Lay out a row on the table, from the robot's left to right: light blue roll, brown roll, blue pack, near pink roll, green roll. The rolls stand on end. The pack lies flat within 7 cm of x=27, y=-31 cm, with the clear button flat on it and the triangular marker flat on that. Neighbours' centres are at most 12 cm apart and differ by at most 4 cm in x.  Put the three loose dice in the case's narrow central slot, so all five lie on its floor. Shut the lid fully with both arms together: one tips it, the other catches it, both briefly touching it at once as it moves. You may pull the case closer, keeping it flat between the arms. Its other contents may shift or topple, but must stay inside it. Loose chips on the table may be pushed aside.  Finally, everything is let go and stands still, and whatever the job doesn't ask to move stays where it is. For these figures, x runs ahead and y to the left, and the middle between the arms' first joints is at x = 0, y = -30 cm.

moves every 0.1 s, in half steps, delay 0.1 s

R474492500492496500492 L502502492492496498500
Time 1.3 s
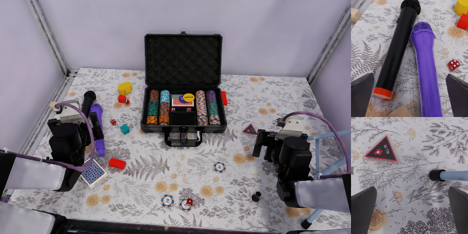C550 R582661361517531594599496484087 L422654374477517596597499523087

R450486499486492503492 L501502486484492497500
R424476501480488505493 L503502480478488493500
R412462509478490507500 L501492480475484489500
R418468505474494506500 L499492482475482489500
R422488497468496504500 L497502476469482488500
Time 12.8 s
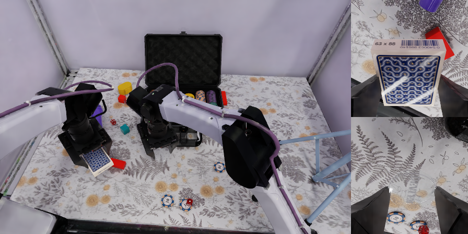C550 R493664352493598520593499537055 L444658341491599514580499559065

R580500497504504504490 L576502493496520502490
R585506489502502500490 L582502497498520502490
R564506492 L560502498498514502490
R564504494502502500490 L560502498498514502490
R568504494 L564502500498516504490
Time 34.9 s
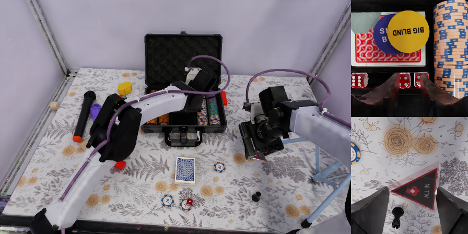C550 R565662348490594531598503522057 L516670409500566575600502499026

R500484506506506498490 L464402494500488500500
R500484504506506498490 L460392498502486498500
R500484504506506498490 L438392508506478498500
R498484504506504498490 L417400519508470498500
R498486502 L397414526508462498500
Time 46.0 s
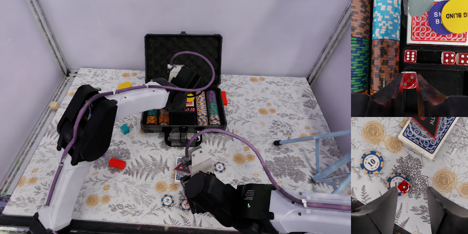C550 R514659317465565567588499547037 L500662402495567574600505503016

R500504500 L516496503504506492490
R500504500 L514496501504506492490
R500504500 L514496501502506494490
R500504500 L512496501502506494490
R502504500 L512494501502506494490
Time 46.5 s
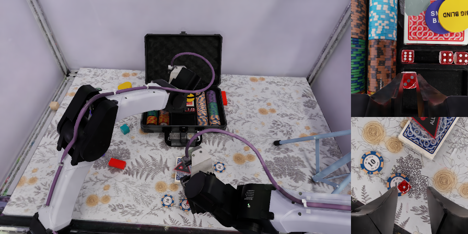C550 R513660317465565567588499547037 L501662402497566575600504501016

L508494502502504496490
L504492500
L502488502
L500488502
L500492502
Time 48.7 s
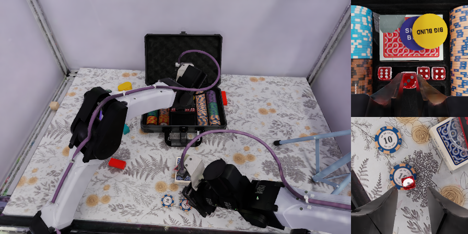C550 R512667315437568537550499586037 L509665408501565576600500499016

R481504485500468506500 L496522498
R483502489500472506500 L498514500
R486508493500478508500 L498510504
R486514495498482506500 L498514506
R488520493498486506500 L499516510
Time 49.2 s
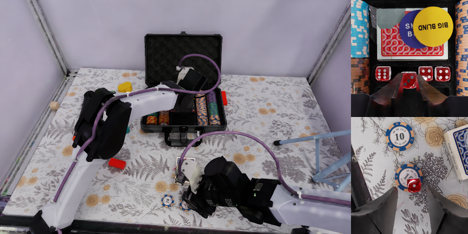C550 R511670313433568529539500592037 L508668407500566575600502498016

R486520495500488508500 L499514514
R486508497500492508500 L501508512
R486496501501494510500 L498506508
R484486503501494510500 L506506504
R484484501501494510500 L514504503
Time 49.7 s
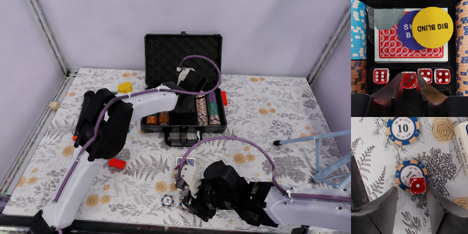C550 R511674313432568527537500593037 L509669408500566575600502499016

R486488499500494508494 L522502503
R488488499500494506494 L524500501
R490490499500496506492 L518496497
R494492500 L510498497
R494494502500498502470 L506498498
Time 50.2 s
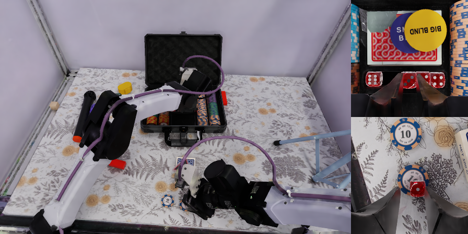C550 R509673312430567525534501594029 L511669409499566575600503499016

R496496502500500502472 L502498498
R498496502500500500482 L502498498500500496514
R498496502500500500485 L502500498500500496510
R498498502500500500485 L502498498500500496509
R498498502500500500485
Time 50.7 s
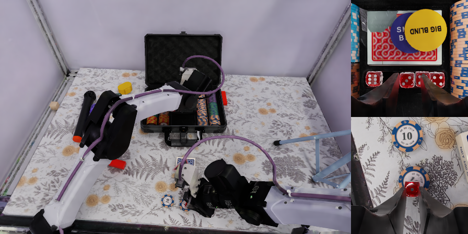C550 R509673312429566524534502594016 L511669409498566575600503499026

R498482502 L504472494
R498468502 L504446492
R498442502 L479414487502500496500
R500422500 L457384485
R504422498 L431386482508500496500
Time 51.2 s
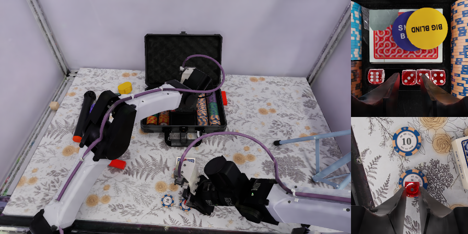C550 R508666314428564526534501594016 L510667407498567574600504499026

R509436491 L411398483510500495500
R515452489493500490490 L395426490510500495500
R519476487493500490490 L422454503508500496500
R517488509494510492490 L428468504510502495500
R516500531496518494490 L432472500512504495500
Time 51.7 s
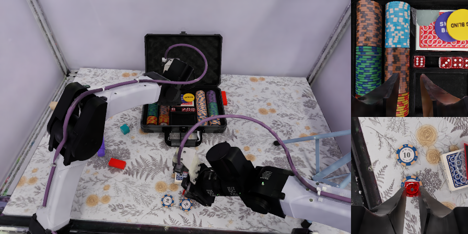C550 R508655314428564526534500594016 L494656405497566575600503501026

R511502551496524494490 L417472491512506497500
R505500546496522496490 L434458502514504495500
R503498554498526498490 L432448510518504493518
R502494564498530500490 L432452508517504491518
R501492582500538500490 L416468495514504495513
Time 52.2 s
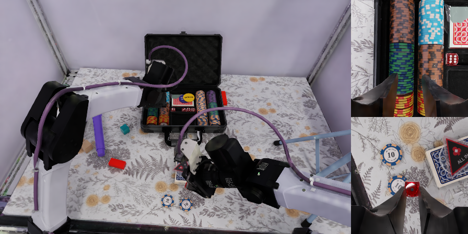C550 R509656322433567532544501590016 L480657402498565576600503500043

R498490568502532502490 L432468500512504495500
R497488574502534504490 L434470504514504495500
R497488582502538504490 L436476502514506495500
R498486590502540504490 L434486494512506495500
R498488600504544504490 L434484498512504495500
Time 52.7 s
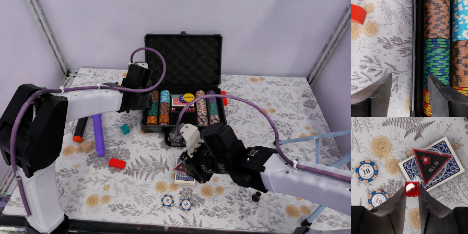C550 R509657336441568543560501580016 L465658400497564577600503501044

R500488600504546504490 L448478503516506495500
R500486594504544504490 L462478504516506495500
R500486598504546504490 L478476503514506497500
R502486600504546504490 L490472507512506497500
R504488594504544504490 L496470506512504497500
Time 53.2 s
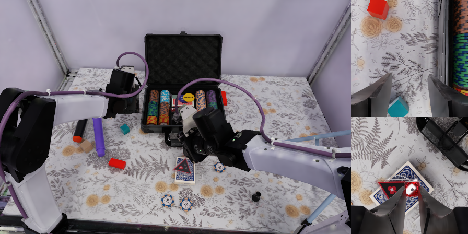C550 R508656352451568555575501566016 L458659399498562578600503501044

R506490598504546504490 L496472504510504497500
R508490596502548502490 L496474504510502497500
R507490590502546502490 L494474502508502498500
R510492594502548502490 L494476502508502498500
R517500589500548500490 L494484502
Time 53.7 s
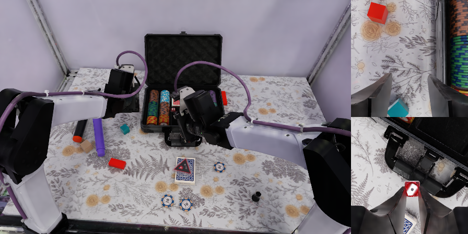C550 R507655369464565566588501547016 L458656400500560580600501499044

R519504581498546498490 L498496502
R521506583498548498490 L500506500
R521506581496550496490 L500508498
R521506577496546496490 L500508498
R522514567496544496490 L500508498
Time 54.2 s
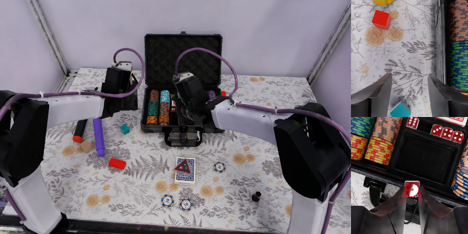C550 R506654387479565573596502527016 L457655400500558581600501499044

R527522550496540496490 L500508498
R527526540496536494490 L500508498
R522522535496530494490 L500506498
R522516527498526496490 L500506500
R521514519498522496490 L500506500
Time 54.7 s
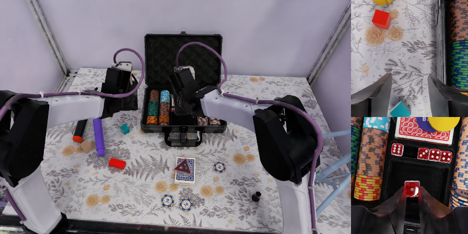C550 R507658396490566575599501512016 L457655400500558581600501499044

R521514515498520496490 L500506500
R517516515498518496490 L500506500
R517518515500518496490 L500506500
R517520513500518496490 L500506500
R517518513500518496490 L500506500
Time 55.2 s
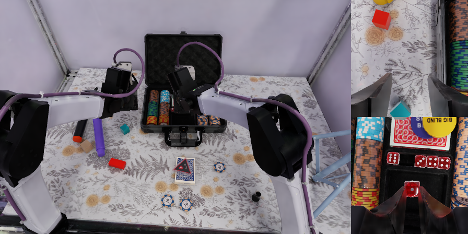C550 R508660399494566575600501507016 L457655400500558581600501499044

R515510511500516496490 L500504500
R517504509500514496490
R516502503500512496490
R518502501500512496490
R516502501500512496490
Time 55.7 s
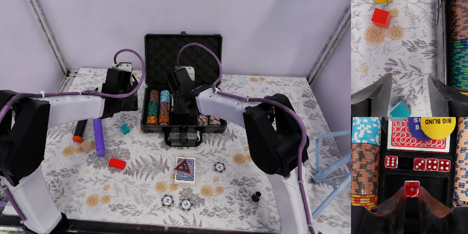C550 R508661400495566575600501505016 L457655400500559581600501499044

R516504501500512496490
R514502501500510496490
R510504501500506498490
R506504500
hold
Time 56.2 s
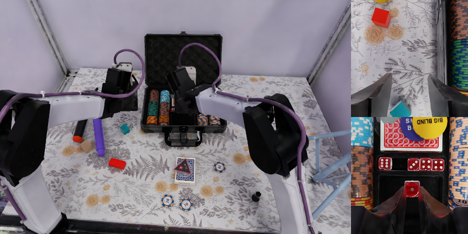C550 R510661400500566575600500501016 L457656400500559581600502499044

hold
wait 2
R487508511
R476514526500502500490
R468518536
R468522534
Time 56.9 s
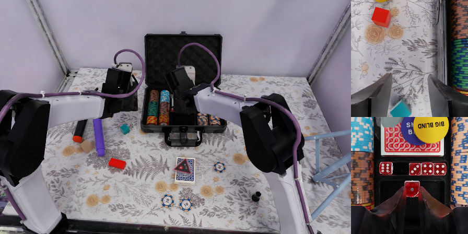C550 R508663404501566575600500499016 L457656400500559581600502499044

R477522521
R483520511
R488510505
R490500501
R490492501
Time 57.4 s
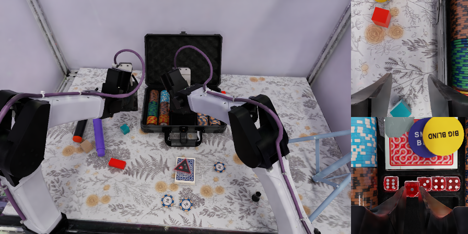C550 R506668407502567574600499499016 L457656400500559581600502499044

R490494501
R490492501
R488492501
R490494501
R492496500
R498506500
R498514500
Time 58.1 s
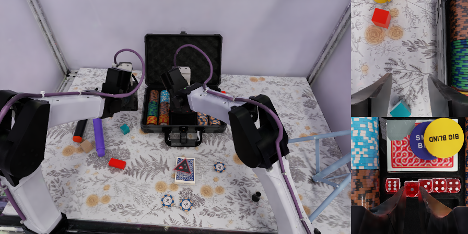C550 R506667407501566575600499499017 L457655400500559581600502499044

R498516504
R498518506
R497516510
R497518510
R496512508
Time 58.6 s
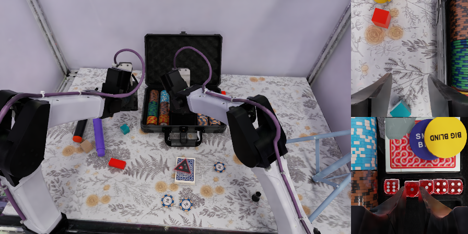C550 R506670408502567574600499498017 L457655400500559581600502499044

R494508502
R496506498
R496506498
R498508498
R498508498
R498508498500500500514
R498508498500500500511
R498508498500500500510
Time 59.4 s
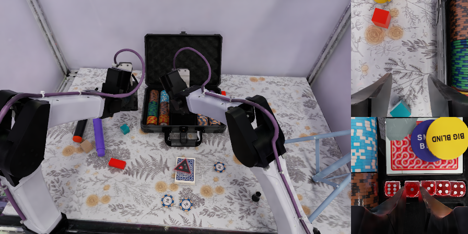C550 R505669408502566575600499498026 L457655400500559581600502499044

R502510498
R502486494
R503462490
R509434485 L516492499
R517406483500500500500 L532486500
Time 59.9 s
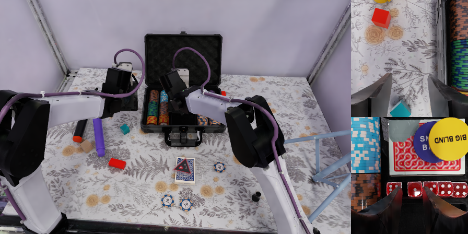C550 R505670408502566575600499498027 L457655400500559581600502499044

R521390483 L540482500
R543386479508498502500 L558488496
R565390480516498503500 L566500492498498500500
R583408477518498503500 L568506492
R585438487520498503500 L574514491498494502500
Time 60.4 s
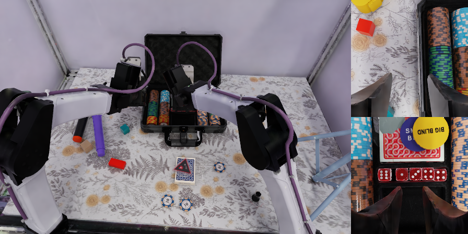C550 R513661402504566575600497497027 L469651401503557582600500496044

R570460498522496505500 L576518493500494502500
R554476499520494505500 L572520494500492502500
R536478502518494505518 L560528494500492502500
R521466509520492507518 L546530495500490502500
R515464509518494505514 L534528496502492502500
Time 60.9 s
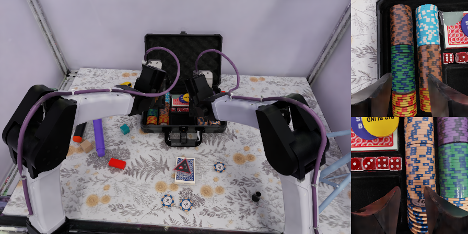C550 R525665399505562578600497496043 L484654401504557582600500495044

R513464509516494505500 L526524498502492502500
R507456510514494505500 L520516499502492502500
R503448512514494505500 L518510503504492500500
R501446512512494505500 L516508501504494500500
R499446510510494505500 L516512499504494500500
